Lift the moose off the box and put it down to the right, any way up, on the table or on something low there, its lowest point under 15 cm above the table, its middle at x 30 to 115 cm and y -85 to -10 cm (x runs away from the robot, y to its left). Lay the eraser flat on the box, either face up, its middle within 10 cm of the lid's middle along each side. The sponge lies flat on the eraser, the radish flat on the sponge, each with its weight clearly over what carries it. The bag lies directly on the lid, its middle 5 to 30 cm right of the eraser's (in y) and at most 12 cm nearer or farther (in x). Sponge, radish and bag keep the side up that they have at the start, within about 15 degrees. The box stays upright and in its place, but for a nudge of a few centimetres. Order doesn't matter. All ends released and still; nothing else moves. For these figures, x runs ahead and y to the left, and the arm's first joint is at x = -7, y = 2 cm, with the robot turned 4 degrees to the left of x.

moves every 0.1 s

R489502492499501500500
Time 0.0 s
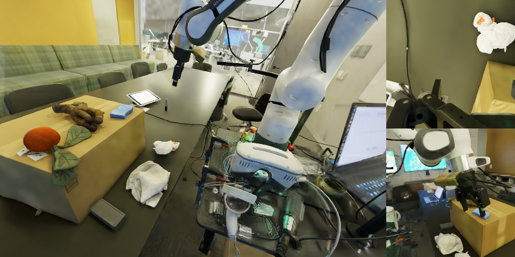C532 R485556441489598518490517402084e584441375

R477504485
R466506477498502499500
R457507473497503499500
R453508473496504498500
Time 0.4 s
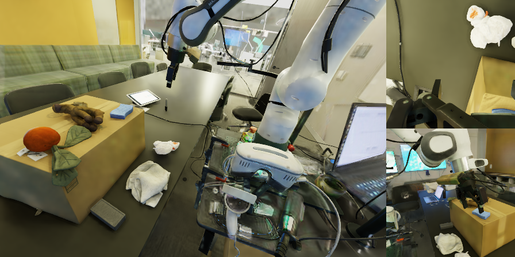C532 R478558434490598517491516402084e580442376

R463507481496504498500
R463507482496504498500
R463506481496504498500
R459506477496504497500
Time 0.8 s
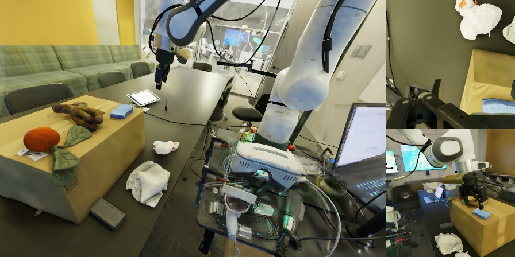C532 R468560428491598515489514402084e572443377

R465505480497504498500
R463506479497504498500
R462506478497504498500
R459507476496504497500
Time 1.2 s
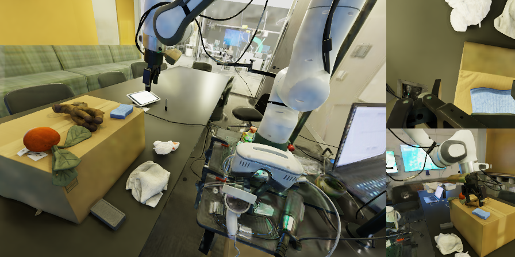C532 R458562421492599513487512402084e564445378

R465505480496504497500
R463506479496504498500
R461507478496504498500
R458507476496504498500
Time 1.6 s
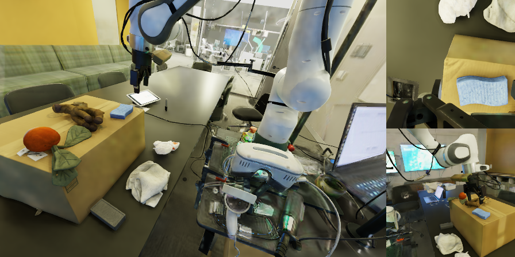C532 R448564414494599511486510401084e557448379

R465506479497504497500
R463506478497504497500
R461506477496504497500
R457507475496505498500
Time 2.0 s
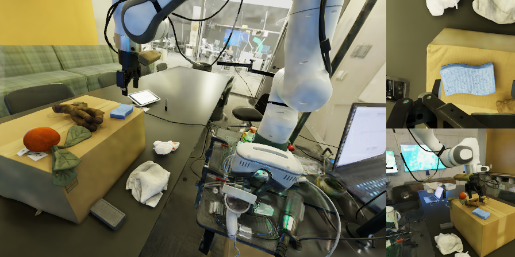C532 R438566408495600508484508402084e549451379

R464506480497504498500
R463507479497504498500
R461507477496504497500
R457507474496504497500
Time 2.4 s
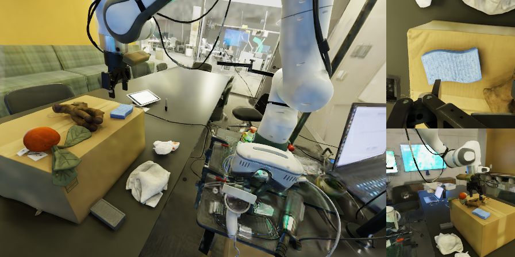C532 R428567401497600506482506402084e541456379

R463506479496504498500
R462507478496504498500
R463507479497504498500
R464506479497504498500
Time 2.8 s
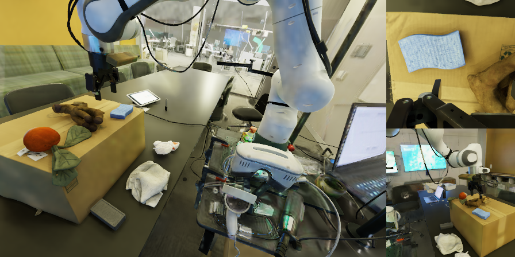C532 R419569395498600504481503402084e533462378

R466505480497504498500
R473504484497503498500
R477503487497503498500
R481503489498503498500
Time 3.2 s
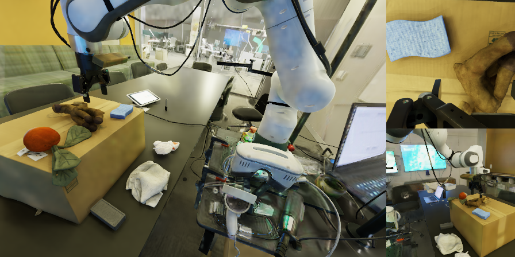C532 R412571390499600502480502402084e527468378

R483502490498503498500
R485502490498503498500
R486501491498503498500
R487501491498503499500
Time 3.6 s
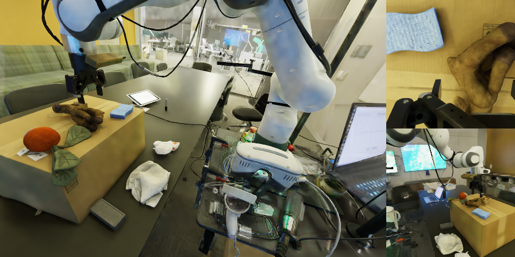C532 R408571388499600502479502402084e524471377

R488501491498503499500
R489501492498503499500
R492500493498502499500
R495500495498502499500
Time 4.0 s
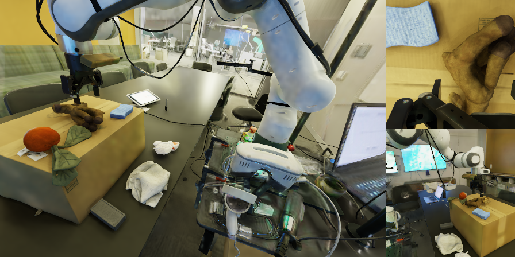C532 R406572387499600501478501402084e523473377

R497500496498502498500
R498499496499502498500
R498499496
R498499497
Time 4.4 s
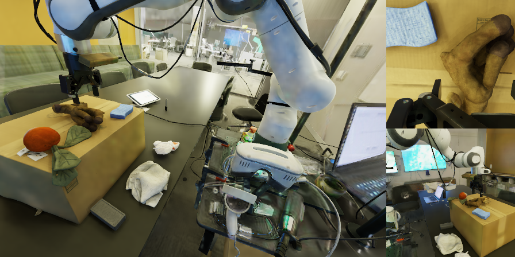C532 R406572386500600501477501403084e522474377

R498500498
hold
hold
hold
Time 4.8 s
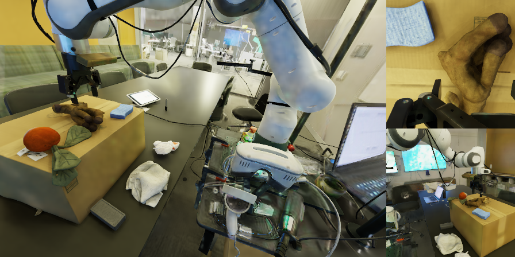C532 R405572386501600500477500403084e521475377

hold
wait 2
R490504500500497500500
R479508499500493500500
R476519498500492501500
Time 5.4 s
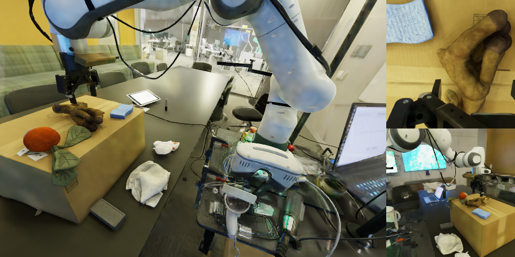C532 R404572386501600500477500403084e520477377

R477530499500492501500
R484527500500494500500
R488527502500495501500
R491523503500495501500
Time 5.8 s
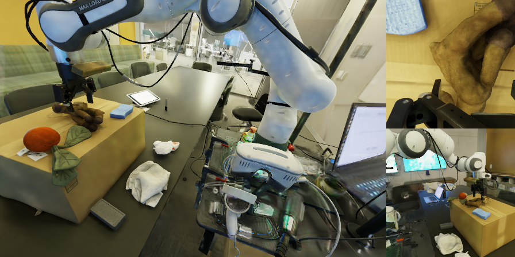C532 R400581384502600500480500402084e516485377

R493520503500496502500
R493515503500496502500
R493513503500496503500
R493512503500496503500
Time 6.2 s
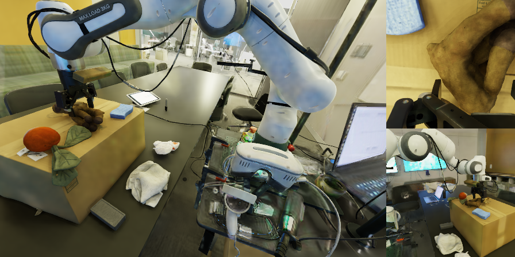C532 R399586384503600500481500402084e514487377

R494511503500496503500
R495511503500496502500
R495511503501496502500
R495511503501496502500
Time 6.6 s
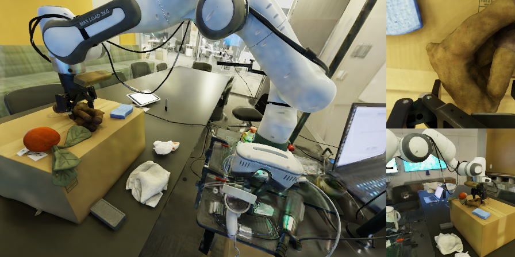C532 R399588384503600499481500402084e514489377

R495510503501496503500
R495507503501496503500
R496505503501496502500
R497504503501496502500
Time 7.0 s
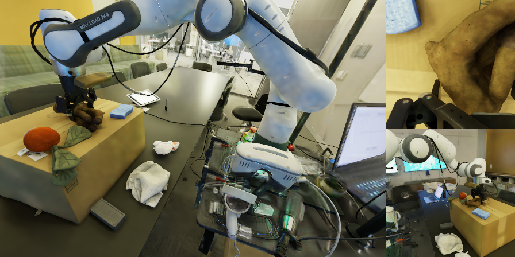C532 R399590384502600499481500402084e513489377

R496503503501496502500
R496502504501497502500
R497502504501497502500
R499502503
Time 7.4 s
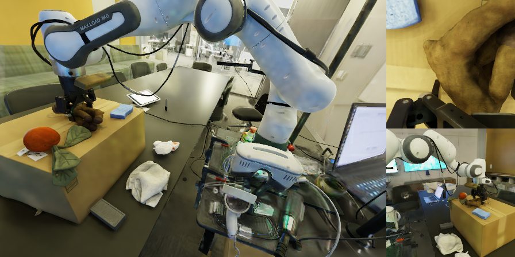C532 R398590384501600500483500401084e513490377

R500501503
R502501503
R502500502
R503500501
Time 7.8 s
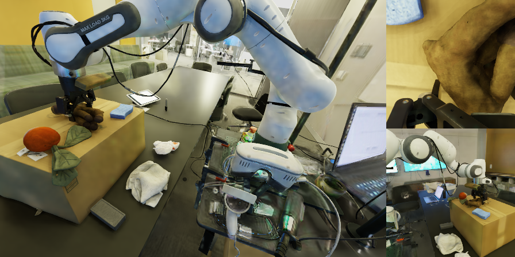C532 R397591385500600500484500401084e513490377

R503499501
R503499500
R502498500
R502498499
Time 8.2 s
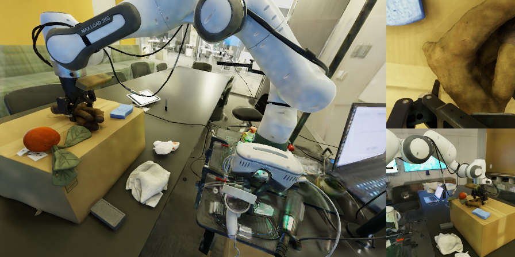C532 R398591385500600501484501401084e513490377

R502498499
R502498499
R502498499499500499460
R501498499499500500460
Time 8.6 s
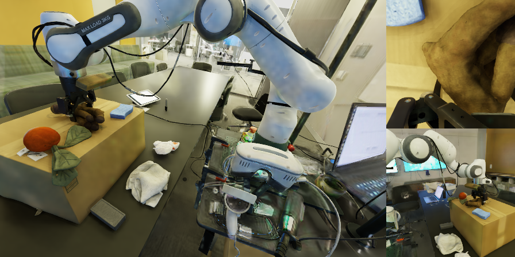C532 R398591385500600500484500401077e513490377

R501498499499500499460
R502500500500500499460
R503502500500500499460
R503503499500500499460
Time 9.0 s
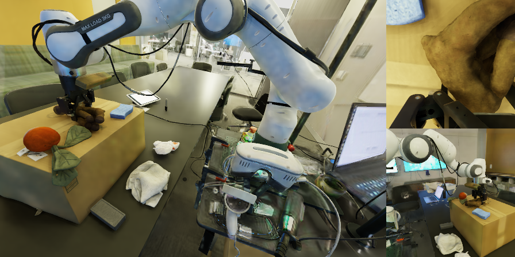C532 R397590385500600500484500401067e513489377

R502502499500500499460
R502502499500500499460
R502502499
R502502499
R502502499
R502502500
R502502500
R501502500
R501489500
R501476500
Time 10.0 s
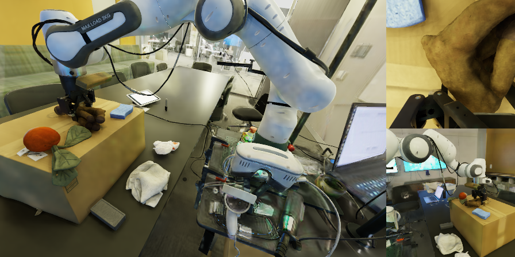C532 R399590385501600500484500401067e514488378

R508459511
R512444522
R518450533500498502490
R524462540500498502490
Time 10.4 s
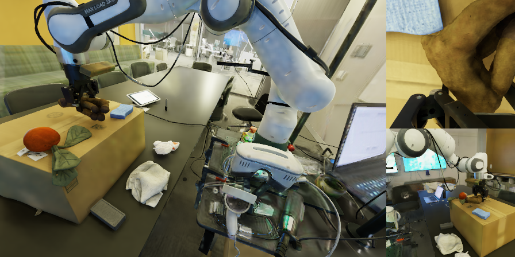C532 R402581389503600500485501401066e516483379

R528476542500498502490
R521487530499498503490
R518491528499498504490
R516491529499498505490
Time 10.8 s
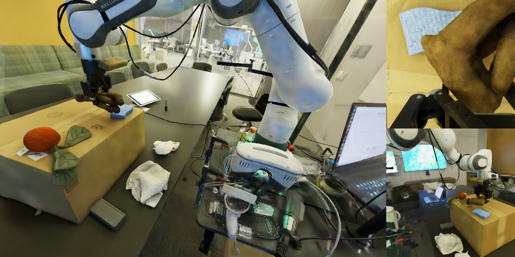C532 R411578401505600500487501401066e522476383

R518490532500498505490
R512489527500499505490
R513488529500499506490
R513488531500498506490
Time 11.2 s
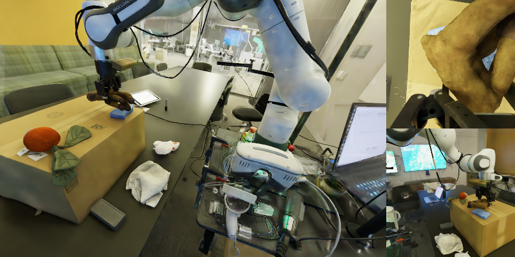C532 R419579411506600500489501401065e526471386

R516488536499498506490
R511488529499499506490
R511487531499499506490
R511487531499499506490
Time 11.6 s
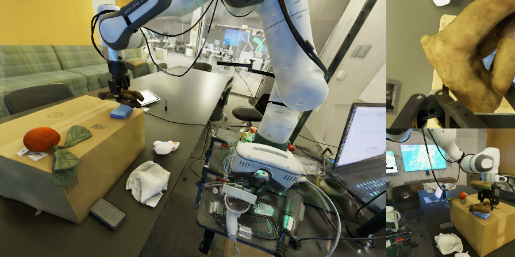C532 R426579421506600500492501400065e530468389

R514488535499498506490
R508488528499499507490
R509488530500499507490
R510488532500499507490
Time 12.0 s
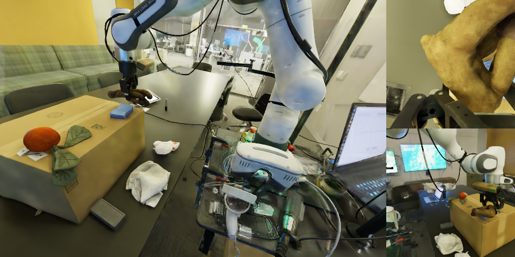C532 R433579430506600500494501400065e533466392

R513488536500499506490
R507487530500499506490
R508488532500499507490
R508490533500499507490
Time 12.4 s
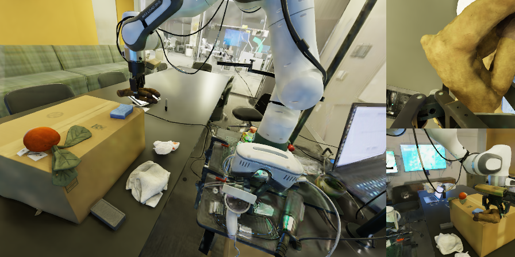C532 R440579438506600500496500400065e536464394

R511491537500499507490
R506491531500499507490
R506497531500499507490
R505503531500499507490
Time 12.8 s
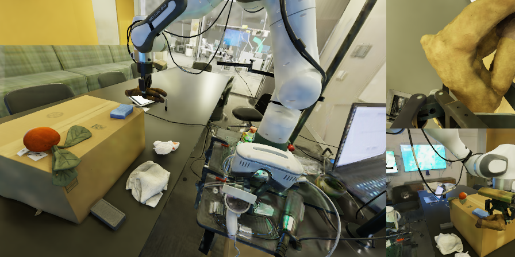C532 R447581448506600499498499400065e539463397

R507509534500498507490
R502506528501499506490
R498514527501499506490
R494522525501499506490
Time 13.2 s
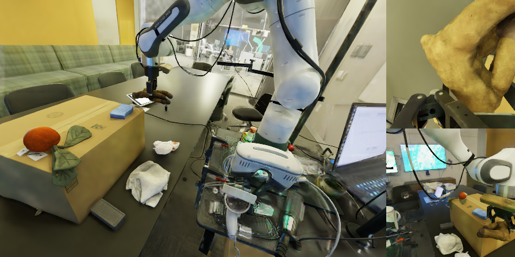C532 R454586455506600499500499400065e540464400

R493531526501499507490
R490525523501499507490
R490528523501499506490
R489530522502499506490
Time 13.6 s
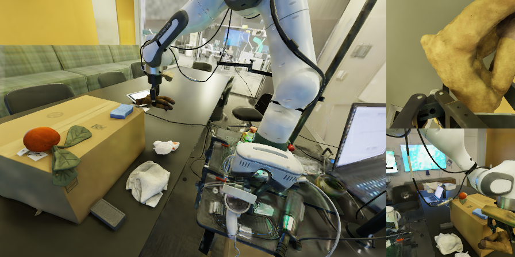C532 R457596458506600498502498400065e538467403

R488534522502499506490
R486526520502500506490
R487529522502500506490
R487531524502499506490
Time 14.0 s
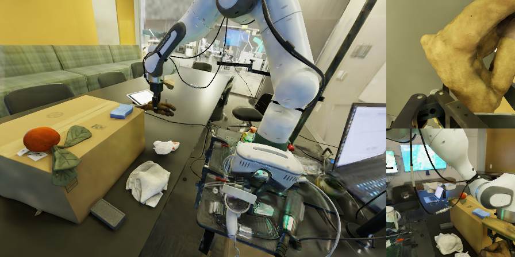C532 R459608460506600498504498400065e535472406

R488535526502499507490
R486527525502500506490
R485529525502500506490
R484531526502499506490
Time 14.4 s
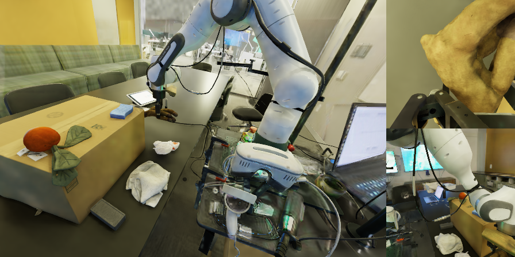C532 R462619463506600498506498400065e532478410

R483536528502499507490
R482529526502499506490
R482532527502500506490
R481530527502500506490
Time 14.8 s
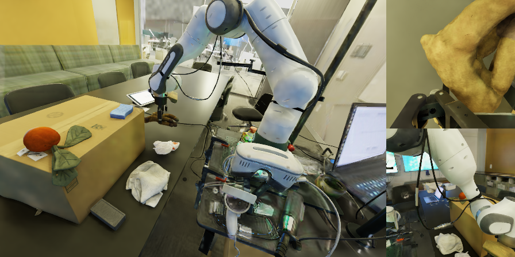C532 R465629465506600498508497400065e530485414

R480529527502500507490
R481527526502500507490
R480521524502500507490
R479516523502500506490
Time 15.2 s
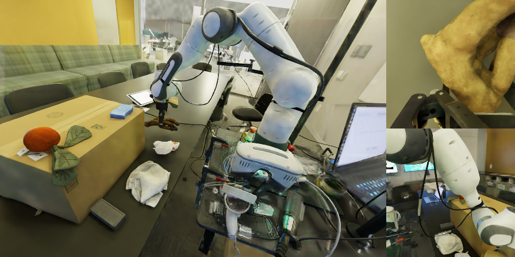C532 R466638468506600498510497401064e529491417

R478512522503500506490
R478509521503500506490
R478508520503501506490
R480508520503501506490
